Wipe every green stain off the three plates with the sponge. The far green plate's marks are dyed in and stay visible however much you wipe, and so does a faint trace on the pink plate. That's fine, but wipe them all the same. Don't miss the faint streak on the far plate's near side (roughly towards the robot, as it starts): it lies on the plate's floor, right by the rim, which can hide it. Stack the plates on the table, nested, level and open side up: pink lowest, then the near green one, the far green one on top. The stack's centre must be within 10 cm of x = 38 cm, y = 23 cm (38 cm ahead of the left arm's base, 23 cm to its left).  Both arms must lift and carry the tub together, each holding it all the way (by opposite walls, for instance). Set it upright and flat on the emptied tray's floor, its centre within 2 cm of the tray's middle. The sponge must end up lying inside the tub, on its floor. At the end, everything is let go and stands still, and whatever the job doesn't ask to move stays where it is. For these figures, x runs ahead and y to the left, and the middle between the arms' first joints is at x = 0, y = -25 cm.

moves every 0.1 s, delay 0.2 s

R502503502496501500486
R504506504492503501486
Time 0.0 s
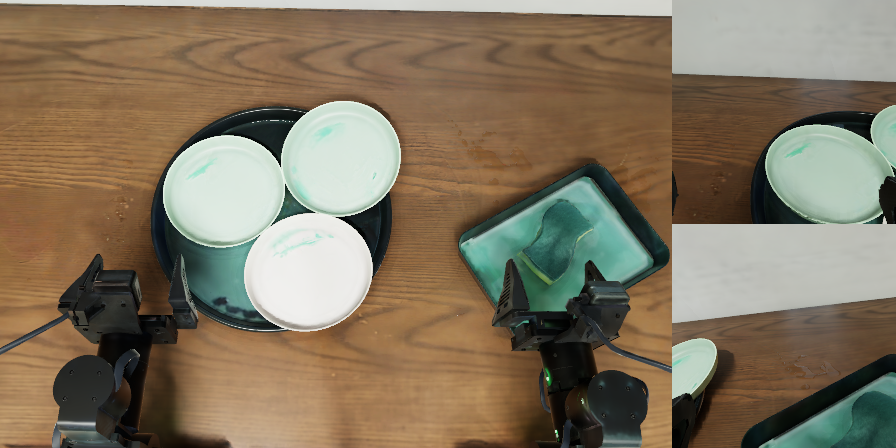C570 R565679298497511599599512502096 L442682299500514599600497500095

R507509506486505501494
R511503507484507502500
R513495509484509502500
R514493510484509502500
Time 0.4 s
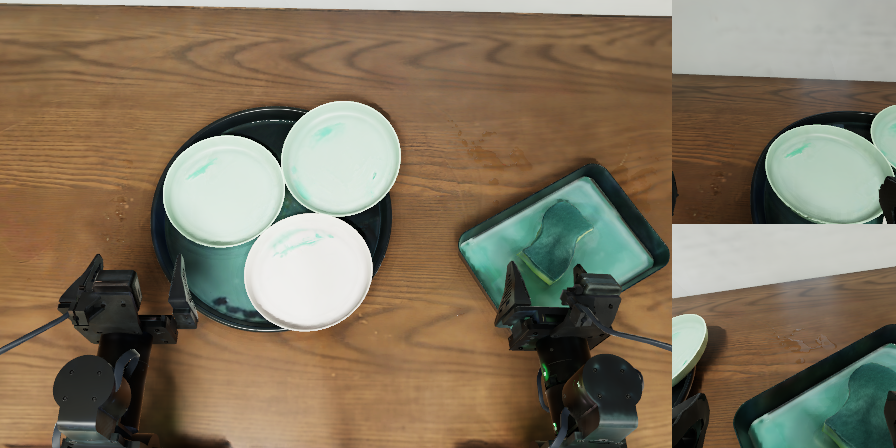C570 R566687299498525597599513499082 L442682299500514599600497500095

R515494511484510502500
R515494512485510501500
R516494513485511501500
R516495513485511501500
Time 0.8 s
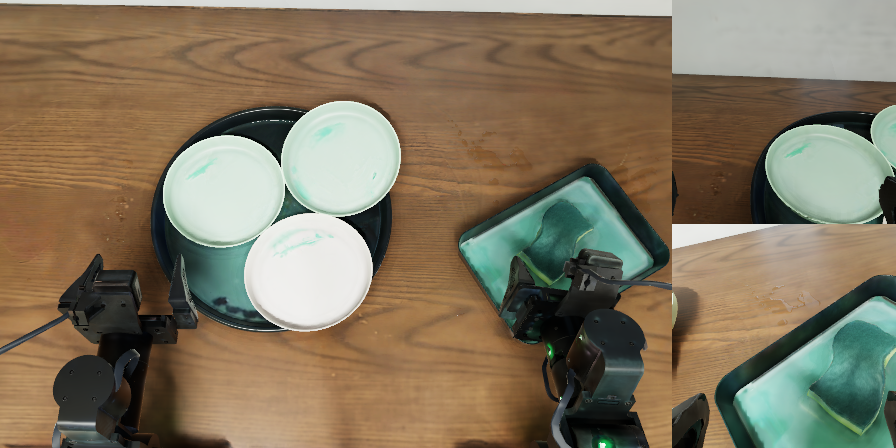C570 R569691301503548588598513489082 L442682299500514599600497500095

R516495514485511501500
R516494515485511501500
R517494515485511501500
R517495516486510500500
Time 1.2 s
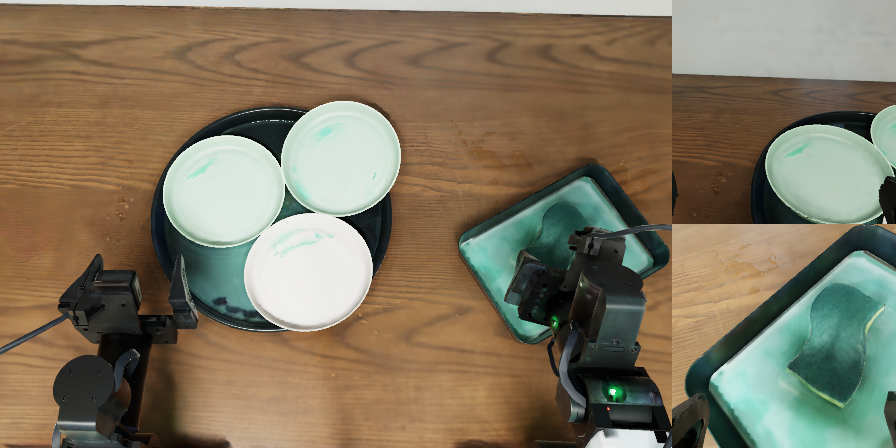C570 R572695303509568573597511477082 L442682299500514599600497500095

R515494516487510500500
R514493516489508500500
R513492515492508500500
R510489514498506499500
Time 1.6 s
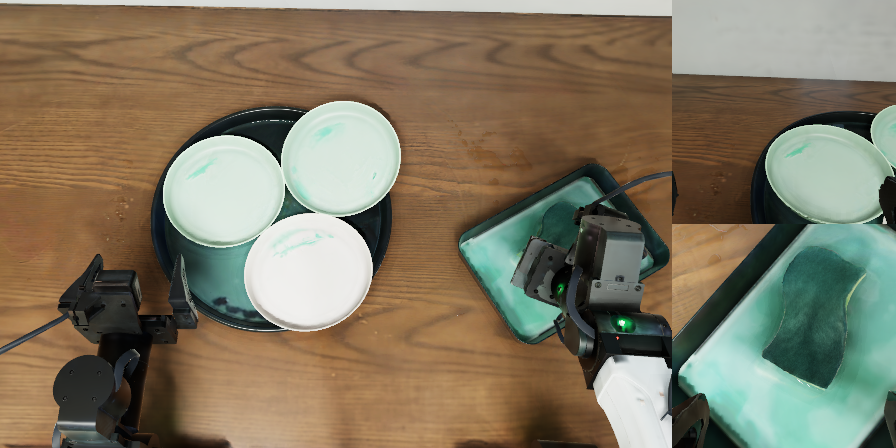C570 R576700305513585551594506466082 L442682299500514599600497500095

R509491512497505499500
R509492512496505499500
R510493514494505499500
R511493514494506499500
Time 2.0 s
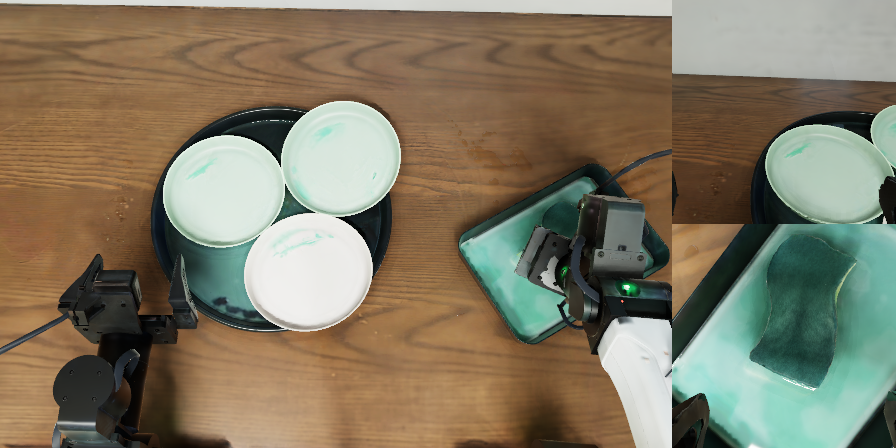C570 R577701306514588544593504462082 L442682299500514599600497500095

R510492513497505498500
R508490511501504498500
R506489509502503498500
R506489509502502498500
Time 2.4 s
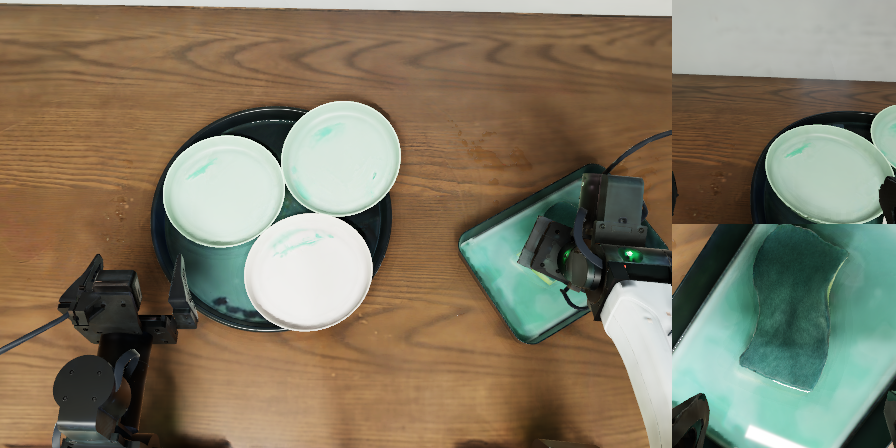C570 R579702307515592536591501459082 L442682299500514599600497500095

R506489510503502498500
R505489510503502498500
R504492507
R503495504
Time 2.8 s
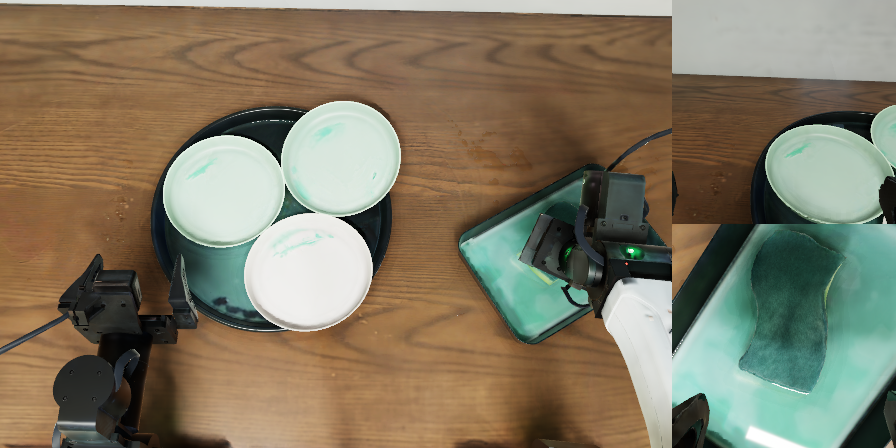C570 R580701309516592537591501458082 L442682299500514599600497500095

R502498502
hold
hold
hold
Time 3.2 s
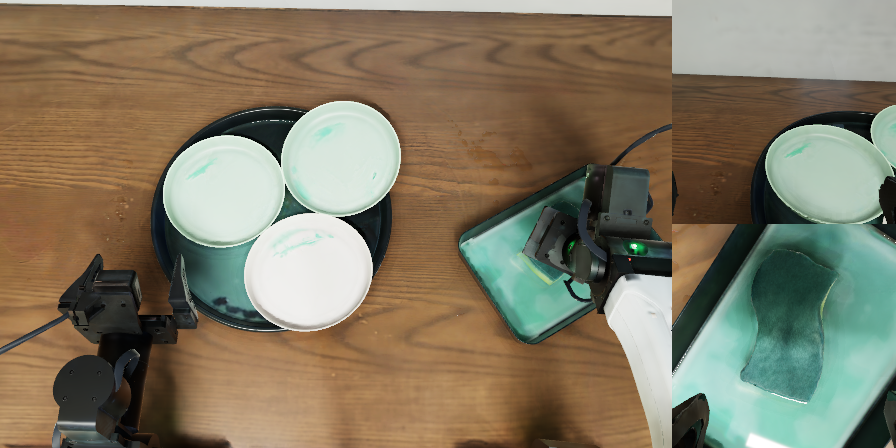C570 R580700310518591537590500457082 L442682299500514599600497500095

hold
R502513506
R505527512500499500500
R507538514
R504538504496497501500
R502538497494496501500
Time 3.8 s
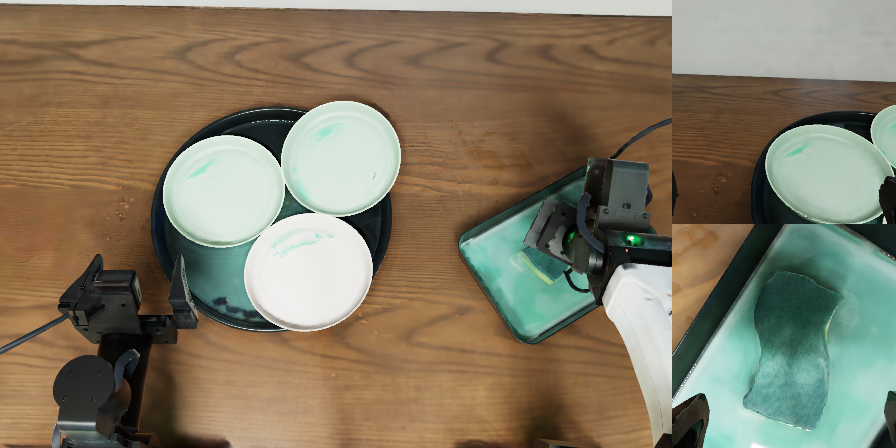C570 R582702315519589541590501456082 L442682299500514599600497500095

R500534498496495501500
R498533498496495501500
R497530494495495502500
R496526493495496502500
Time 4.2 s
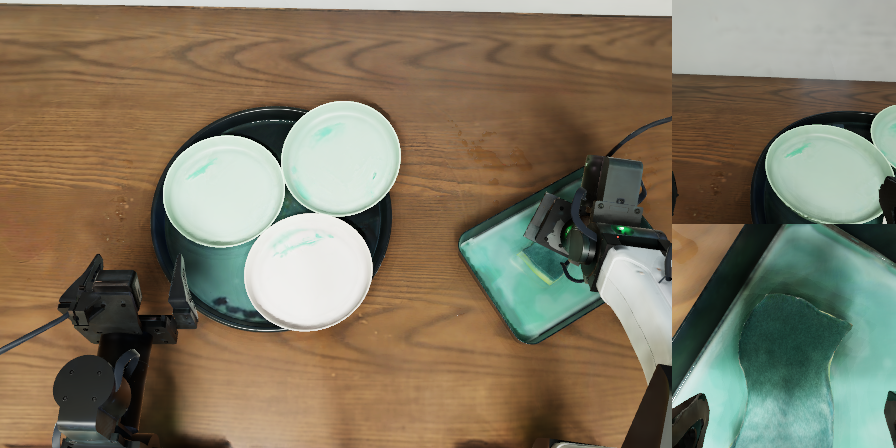C570 R585711320520589540590500456082 L442682299500514599600497500095

R496523493496496502500
R495522493497496502500
R495521493497496502500
R495521491496496502500
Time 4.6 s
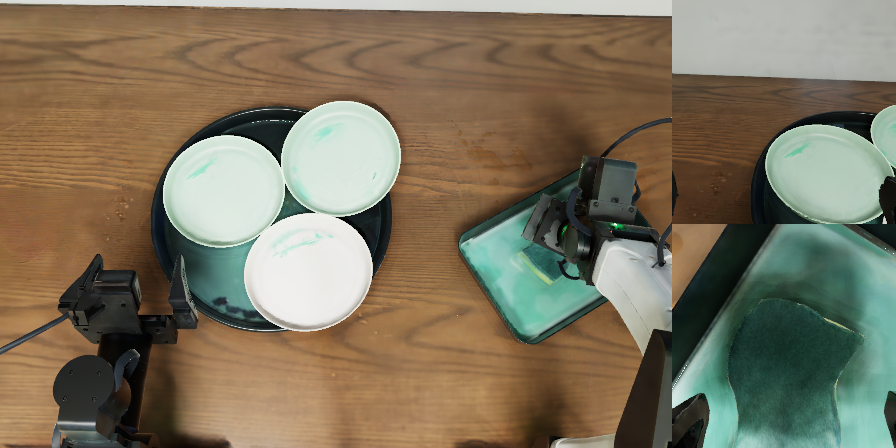C570 R586716322520590540590500457082 L442682299500514599600497500095

R495521491496496502500
R495518491496497502500
R494516490497497502500
R494513490497497502500
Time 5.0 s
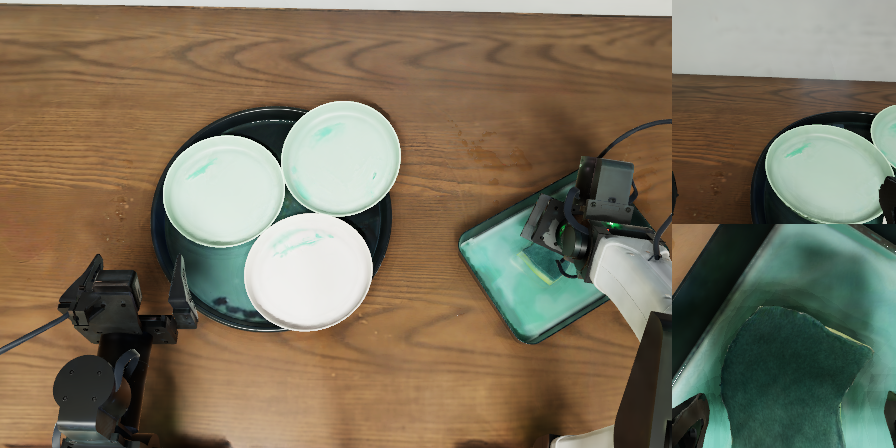C570 R587718322520590539590499457082 L442682299500514599600497500095

R494512489497497503500
R494512489497497503500
R494512489497497502500
R494510491497497502500
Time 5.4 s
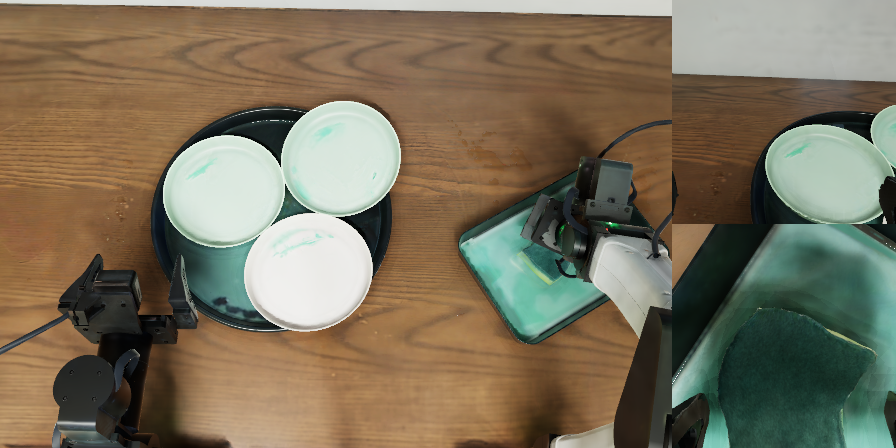C570 R587719322520590539590499457082 L442682299500514599600497500095

R496506495498498501500
R497503498
R499501499
hold
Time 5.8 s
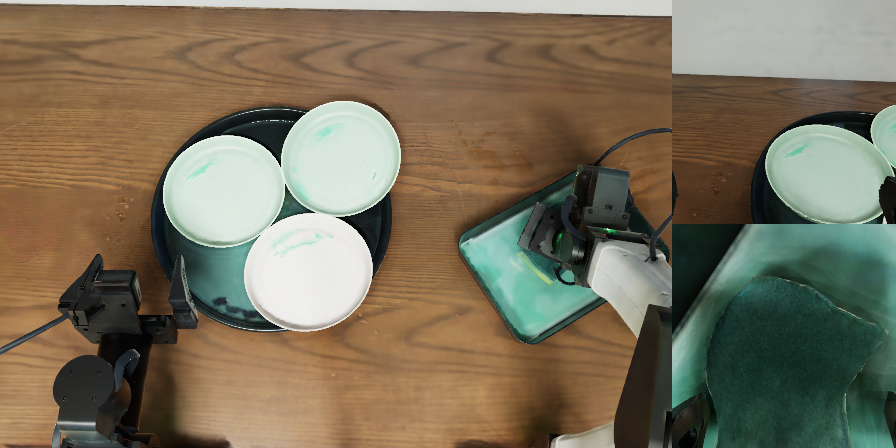C570 R586722320517591537591499459082 L442682299500514599600497500095

hold
hold
R500500500500500500460
R500500500500500500460
R500500500500500500460
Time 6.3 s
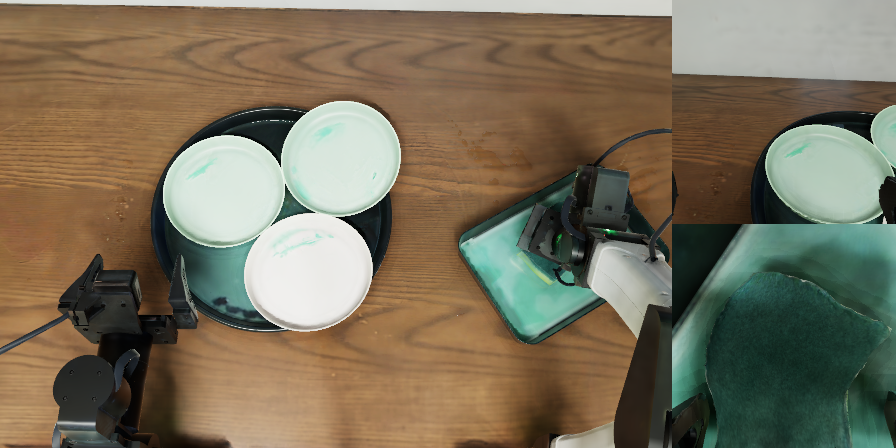C570 R585722320517591537591500459072 L442682299500514599600497500095

R500500500500500500460
R501500500500500500460
R500500500500500500460
hold
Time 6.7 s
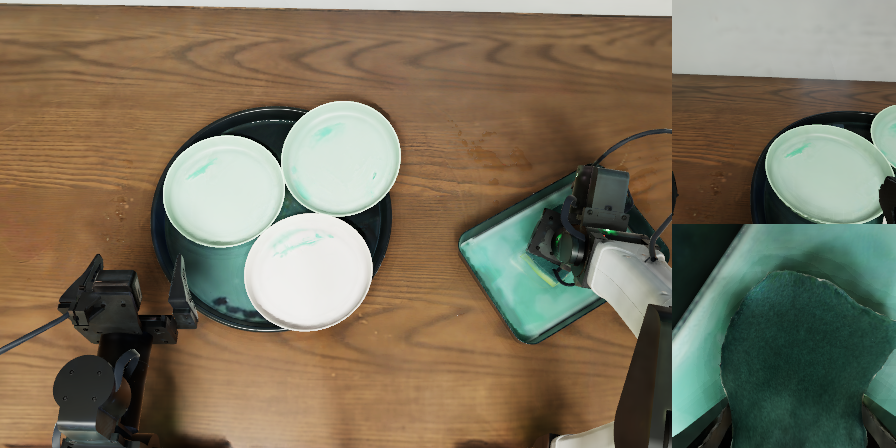C570 R585722320516591537591500459053 L442682299500514599600497500095

hold
R500495500502500500490
R501492500503500499490
R500483501504500499490
R500475501505500499490
R497456501502500500490
R495440503500499500490
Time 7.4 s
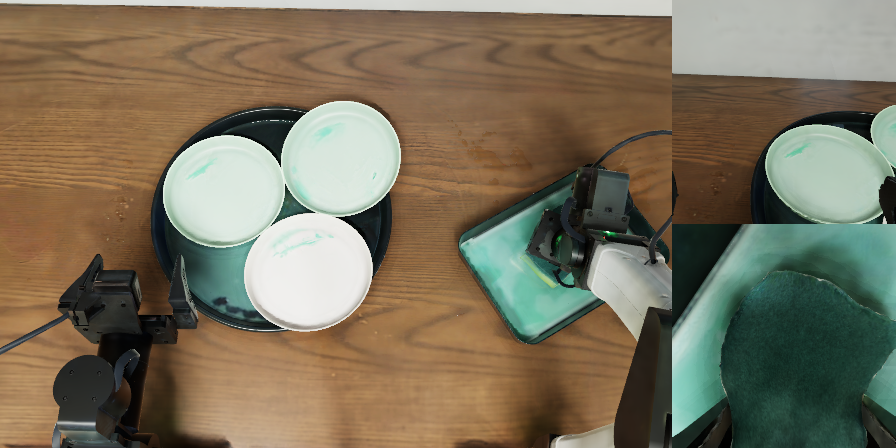C570 R585720319517591538591500459053 L442682299500514599600497500095

R483444513504495499490
R470454520509490499490
R458471510505487499490
R457479504503488499490
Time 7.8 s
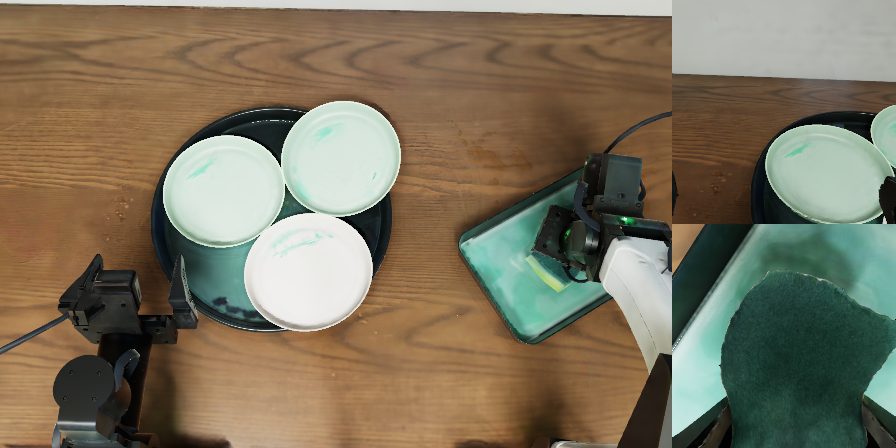C570 R580710316514593533593499464053 L442682299500514599600497500095

R457478506504489500490
R457478506505489500490
R470478508505493500490
R469478509506494500490
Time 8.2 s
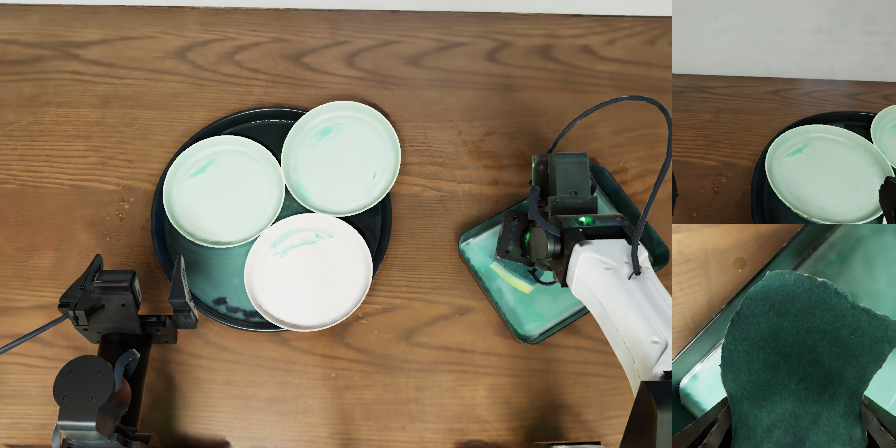C570 R567710314509595531598498479053 L442682299500514599600497500095

R465477508506493500490
R457478506505490500490
R469479508505494500490
R469481508505494500490
